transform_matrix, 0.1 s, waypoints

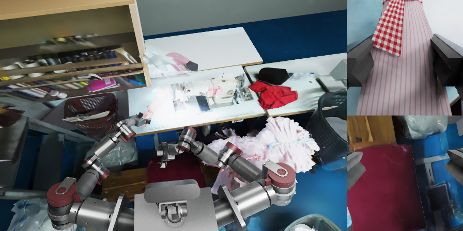R 326 73 106, 23 40 -89, 97 -10 21, 81. L 646 154 58, 57 -32 -76, -53 -85 -3, 49. Camera -120 -11 1279, 53 -2 -85, -9 -100 -3
right matrix: 0.006 0.972 0.233 0.326 0.910 -0.103 0.403 0.073 0.415 0.210 -0.885 0.106; gripper: 0.081
left matrix: 0.635 -0.526 0.567 0.646 -0.416 -0.850 -0.323 0.154 0.651 -0.030 -0.758 0.058; gripper: 0.049

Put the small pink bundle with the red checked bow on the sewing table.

right matrix: 0.008 0.972 0.233 0.322 0.912 -0.103 0.398 0.074 0.411 0.209 -0.887 0.104; gripper: 0.083
left matrix: 0.659 -0.468 0.589 0.662 -0.359 -0.883 -0.301 0.157 0.661 -0.013 -0.750 0.057; gripper: 0.008
